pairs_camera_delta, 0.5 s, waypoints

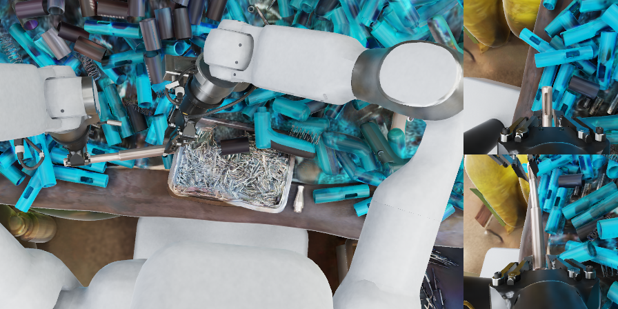R -132 -13 1169, -45 54 71, -13 -83 55, 21. L -292 9 1156, -10 31 94, -16 -94 29, 17. Camera 1260, 0 -16 -99

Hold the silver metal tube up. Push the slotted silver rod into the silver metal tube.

R: position x=+0 y=+0 z=+0 rotation rx=+0.0 ry=+0.1 rz=+0.0 grip=-21 | L: position x=+5 y=+0 z=-3 rotation rx=+0.0 ry=+0.0 rz=+0.0 grip=-17
